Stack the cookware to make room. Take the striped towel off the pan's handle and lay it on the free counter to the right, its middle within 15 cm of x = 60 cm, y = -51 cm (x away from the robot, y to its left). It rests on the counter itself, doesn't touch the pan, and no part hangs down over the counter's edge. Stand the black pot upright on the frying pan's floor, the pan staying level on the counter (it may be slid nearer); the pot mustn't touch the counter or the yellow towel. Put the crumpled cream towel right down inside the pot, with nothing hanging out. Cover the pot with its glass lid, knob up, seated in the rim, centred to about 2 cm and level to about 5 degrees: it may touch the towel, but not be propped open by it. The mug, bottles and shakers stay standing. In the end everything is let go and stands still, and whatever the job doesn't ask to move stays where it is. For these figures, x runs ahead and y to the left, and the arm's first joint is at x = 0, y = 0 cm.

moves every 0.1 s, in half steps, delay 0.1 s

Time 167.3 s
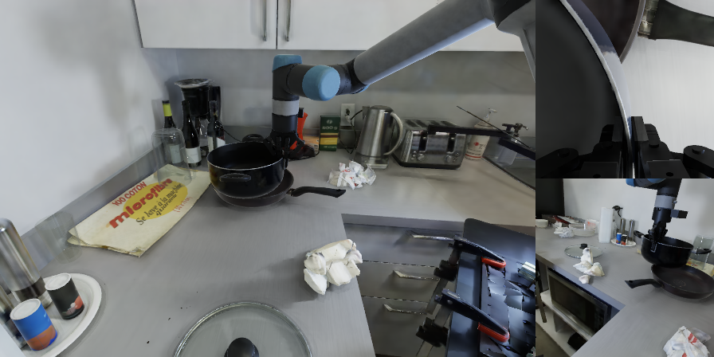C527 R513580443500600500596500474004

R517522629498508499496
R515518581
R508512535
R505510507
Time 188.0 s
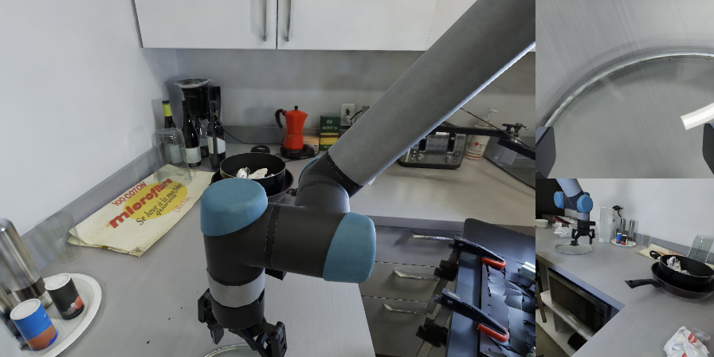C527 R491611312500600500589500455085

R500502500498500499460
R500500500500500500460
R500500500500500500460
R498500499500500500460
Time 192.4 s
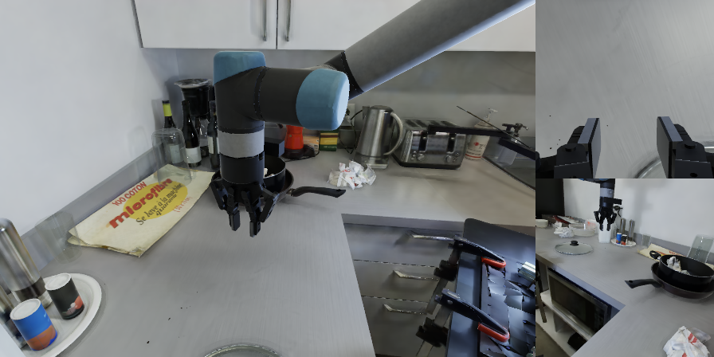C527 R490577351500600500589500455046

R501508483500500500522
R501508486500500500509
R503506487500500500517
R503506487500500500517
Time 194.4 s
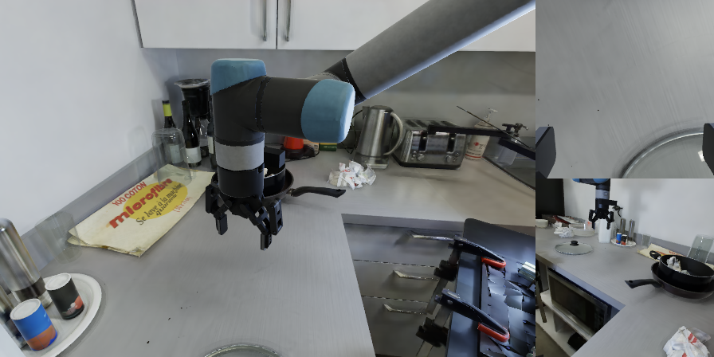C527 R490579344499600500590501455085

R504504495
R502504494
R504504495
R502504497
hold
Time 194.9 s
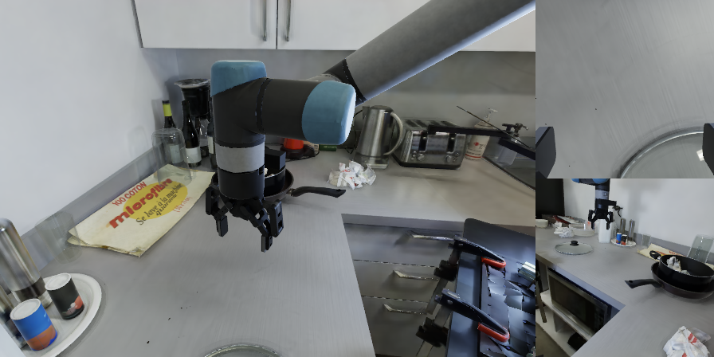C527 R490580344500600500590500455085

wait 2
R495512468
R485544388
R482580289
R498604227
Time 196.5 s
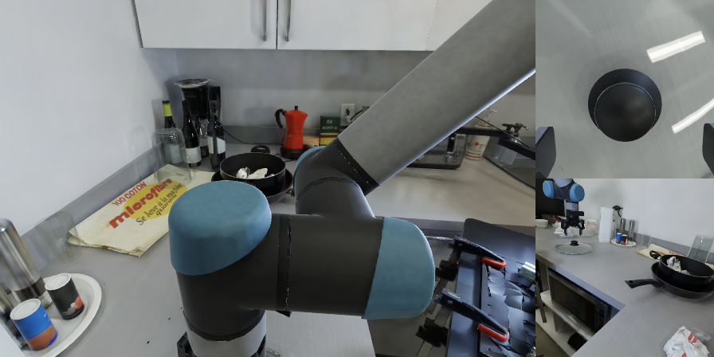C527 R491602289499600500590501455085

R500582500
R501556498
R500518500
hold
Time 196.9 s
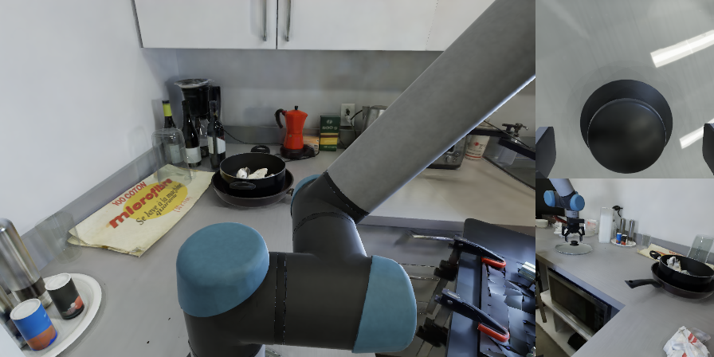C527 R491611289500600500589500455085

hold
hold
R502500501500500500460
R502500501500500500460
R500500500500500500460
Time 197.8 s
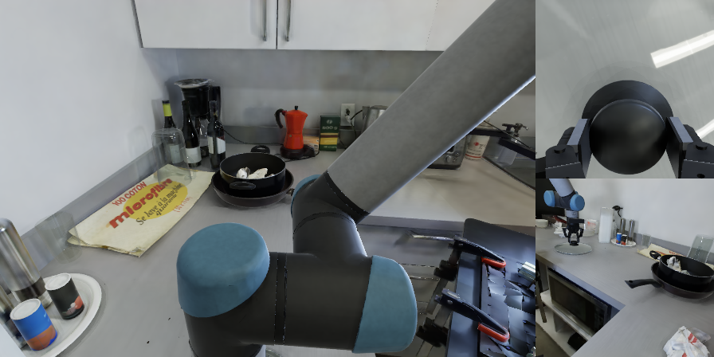C527 R491611289500600500589500455043

R500500500500500500460
R500500500500500500460
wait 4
R498474512
R500450523
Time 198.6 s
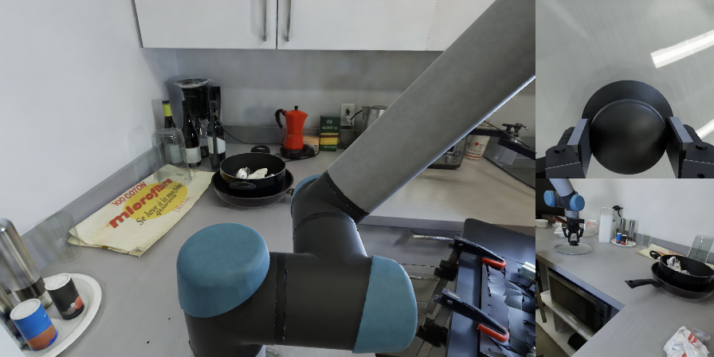C527 R492610290500600500589500455043

R499428553
R497426574
R493426592
R493428595
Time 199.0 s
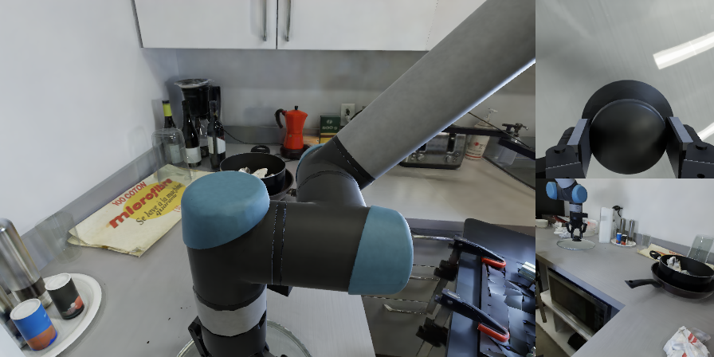C527 R492598301501600500589499455043

R492428596
R493426595
R493424595
R493426595
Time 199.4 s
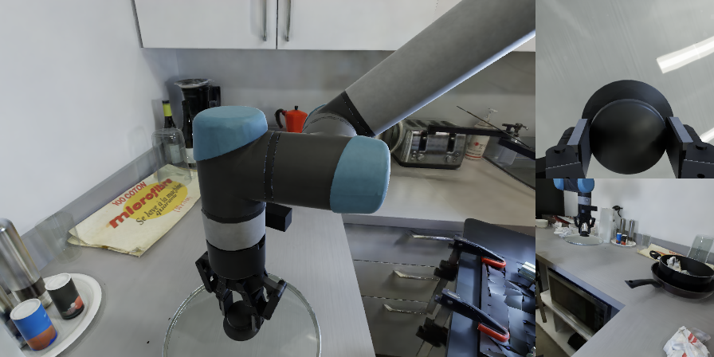C527 R491587318501600500589499455043

R494434585
R493442573
R495464542
R495480519
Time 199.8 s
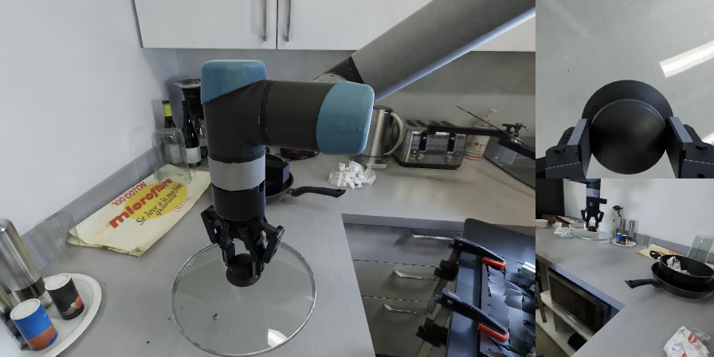C527 R491577331501600500589499455043

R497492500
R497492500
R497492500
R497496500
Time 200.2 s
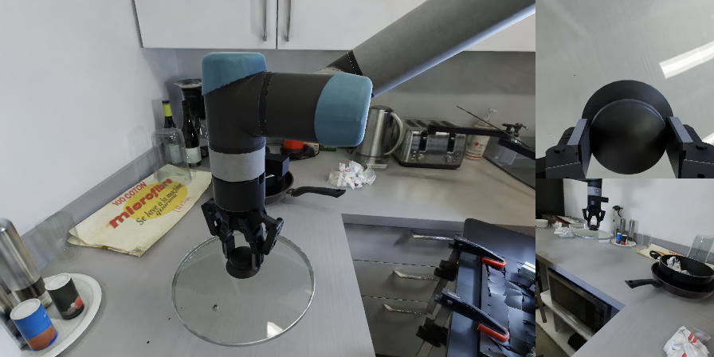C527 R491577331500600500589500455043

hold
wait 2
R493498509
R478494534
R458492572
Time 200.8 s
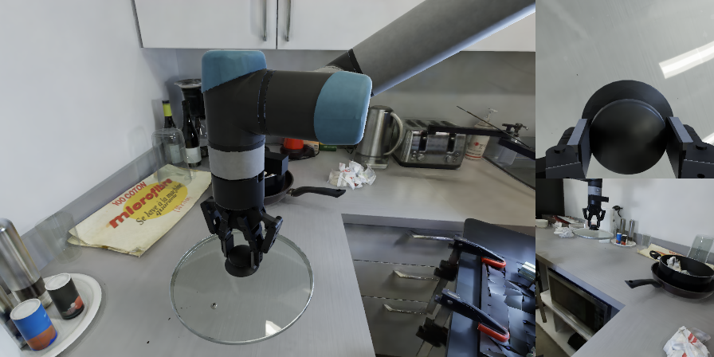C527 R489576333500600500590500455043

R442492615
R432492653
R429492689
R435494716
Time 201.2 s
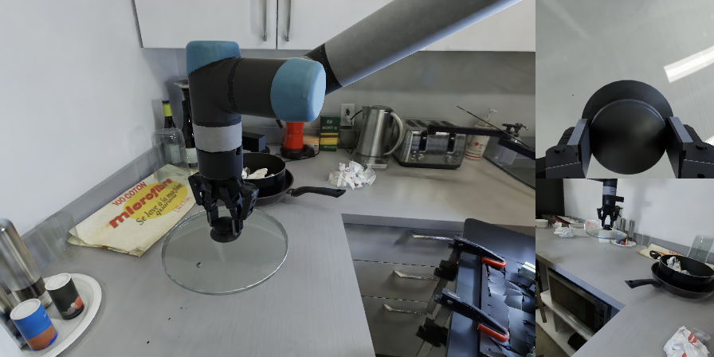C527 R478573358499600500590501456043

R447500739
R467504756
R488510765
R512514763
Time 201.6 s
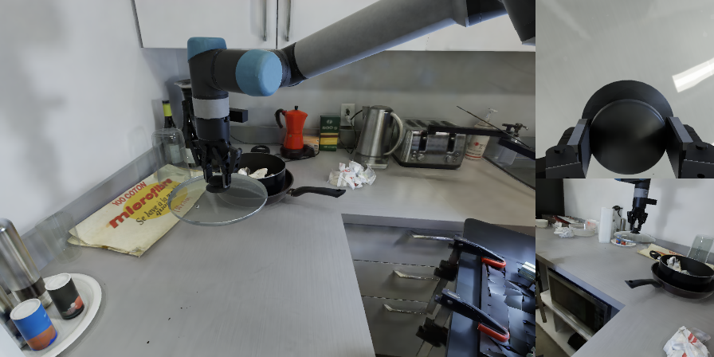C527 R470572403499600500590501455043

R533518754
R552520736
R565522713
R569522683
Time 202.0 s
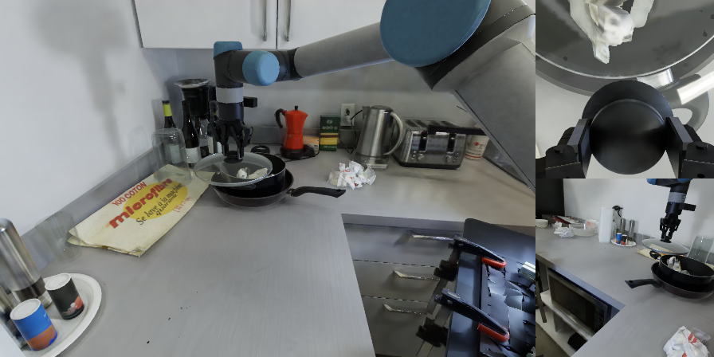C527 R479573451499600500590501455043

R563522648
R553522609
R537518566
R519514528
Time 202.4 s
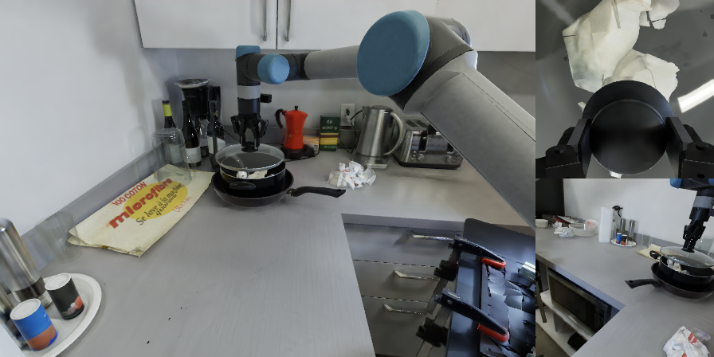C527 R487575469499600500590501455043

R508510506
R503510500
R503510500
R503510500
R501510498
R501508498
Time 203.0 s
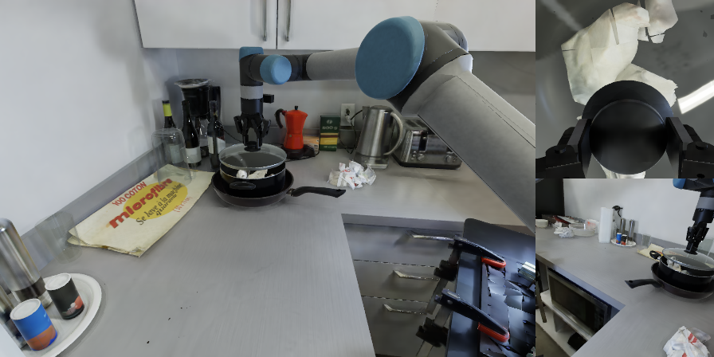C527 R488576469500600500590501455043

R501506498
hold
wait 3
R500508500
R500512500
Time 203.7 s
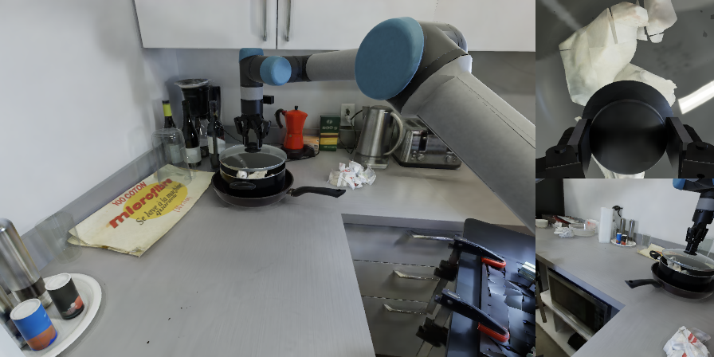C527 R488577469500600500590500455043

R500516500
R500514500
R500514500
R498512499
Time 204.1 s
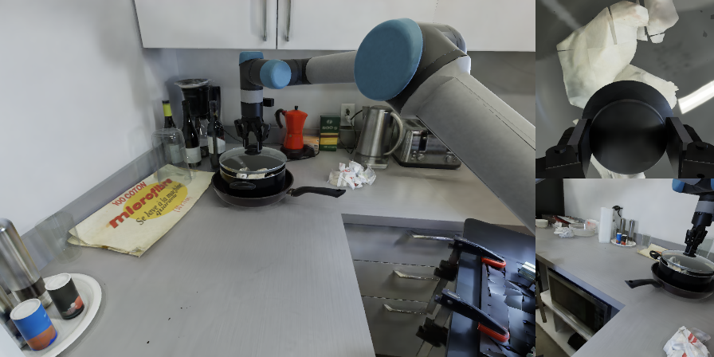C527 R488580469500600500590500455043

R498512499
R498510499
R498510499
R498508499
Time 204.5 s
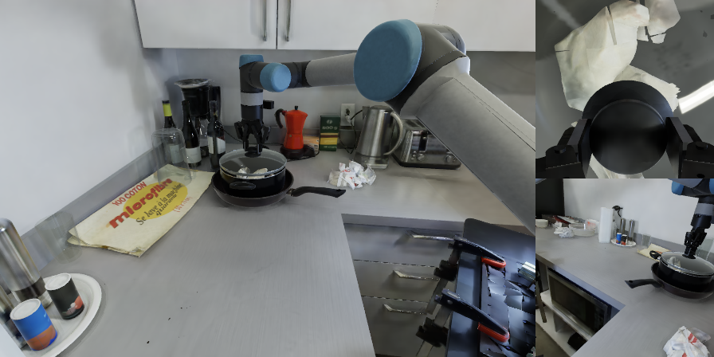C527 R488581469500600500590500455043

R498508499
R498506499
R498506499
R498506499
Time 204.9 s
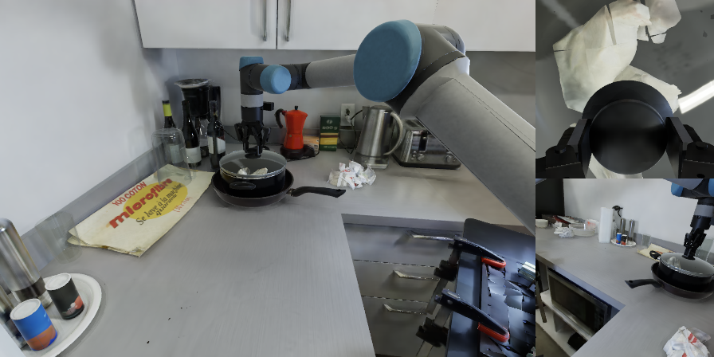C527 R488582469500600500590500455043

R498508499
R498508499
R498508499
R498508499
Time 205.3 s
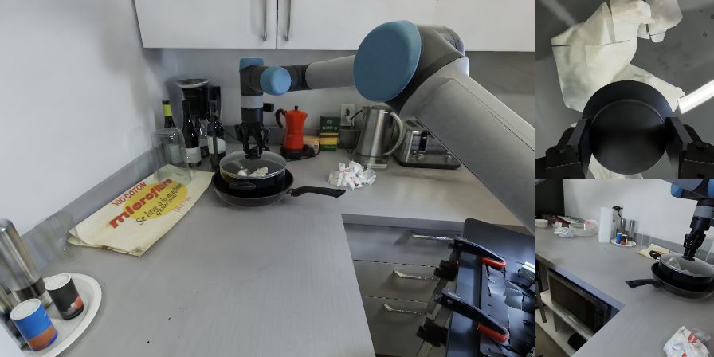C527 R488583469500600500590500455043

R498508499
R500508497
R500508497
R498506499
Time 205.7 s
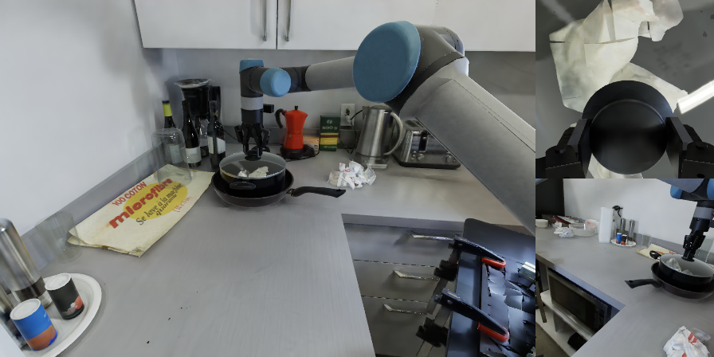C527 R488584469500600500590500455043

R498504499
R498504499
R500504497
R500504497
R500504497
R500504497
R500504497
R500504497
R500504497498500499519
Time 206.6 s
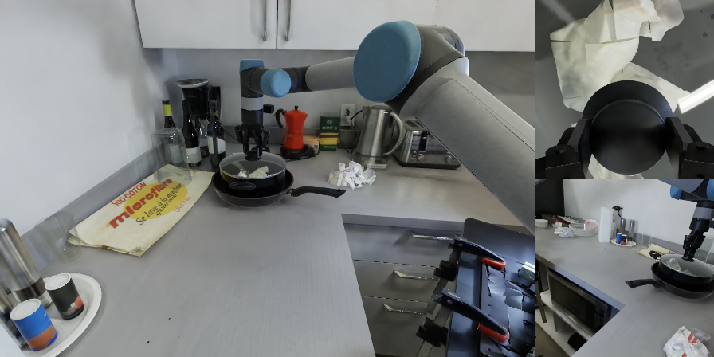C527 R488584469500600500590500455043

R500504497498500499519
R500504497498500499519
R498504499500500500514
hold
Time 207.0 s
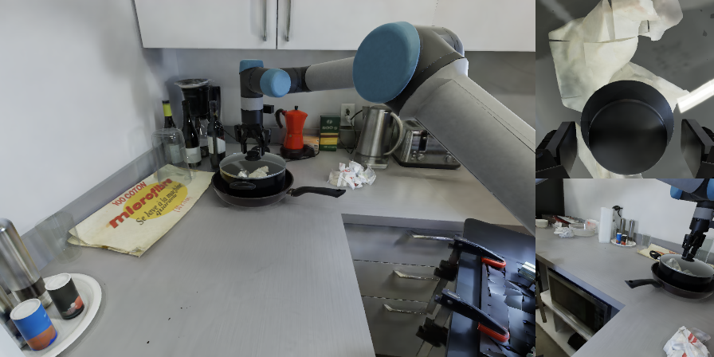C527 R488585469500600500589500455062

hold
hold
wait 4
R502472497
R505444494
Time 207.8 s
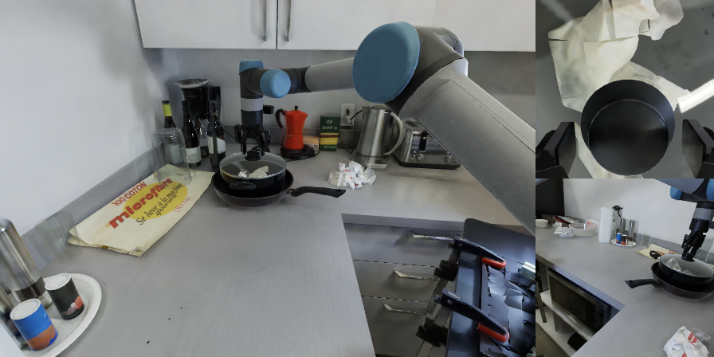C527 R488585469500600499589500455062

R522416476500500500508
R537406463500500500508
R554406446502500501517
R558408444502500501510
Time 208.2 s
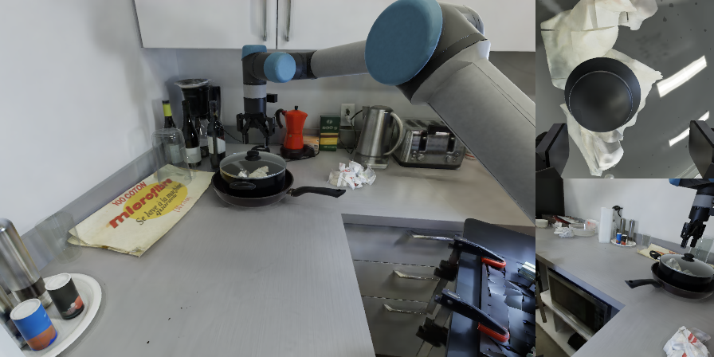C527 R493571463500600499589499455070

R554422448502500501515
R547430458502500501506
R529460477502500501505
R515476491
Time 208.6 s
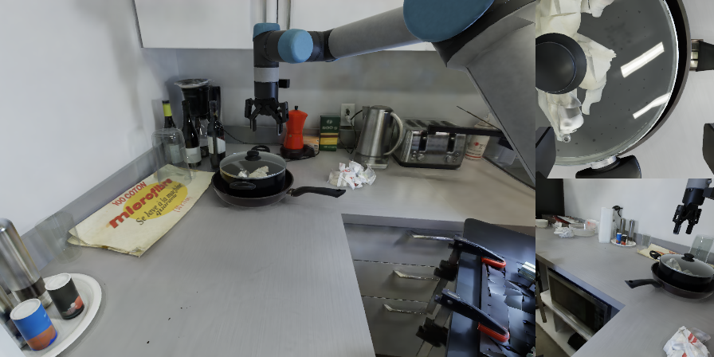C527 R501559454500600499589500455085

R503492502
R503494502
R503494502
R503494502
R502496501
hold
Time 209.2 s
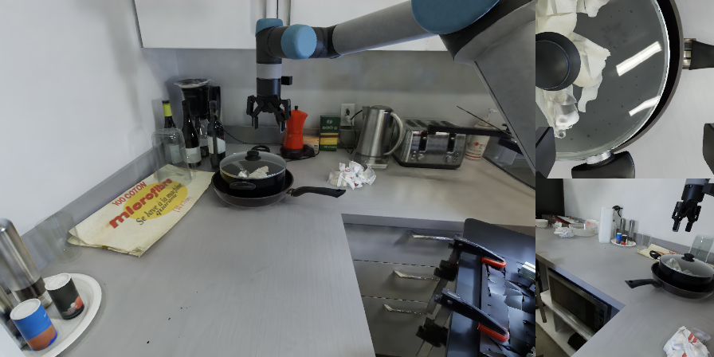C527 R502559454500600500589500455085

hold
hold
hold
hold
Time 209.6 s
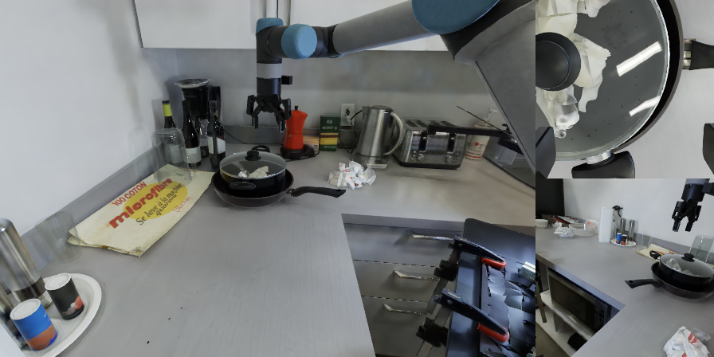C527 R502559454500600500589500455085

hold
hold
hold
hold
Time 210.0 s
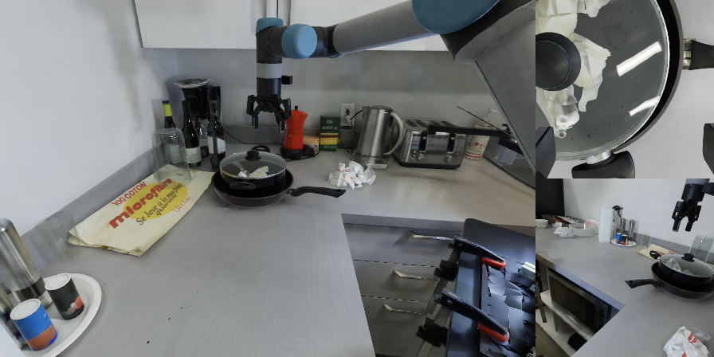C527 R502559454500600500589500455085

hold
hold
hold
hold
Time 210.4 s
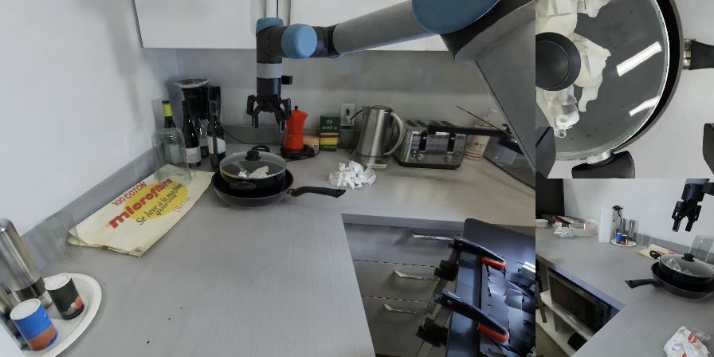C527 R502559454500600500589500455085

done
